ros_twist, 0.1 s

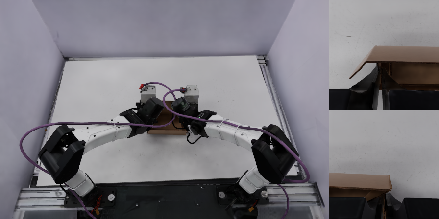R 325 -96 111, 78 -1 -62, -2 -100 0, 1. L 326 71 112, 78 -1 -62, -2 -100 0, 1. Camera -176 -4 969, 52 0 -85, -2 -100 -1

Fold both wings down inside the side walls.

right_twist: {linear: {x: -0.027, y: -0.001, z: -0.017}, angular: {x: -0.01, y: -0.44, z: 0.02}}
right_gripper: {position: 0.000}
left_twist: {linear: {x: -0.020, y: 0.004, z: -0.020}, angular: {x: -0.06, y: -0.49, z: 0.03}}
left_gripper: {position: 0.000}
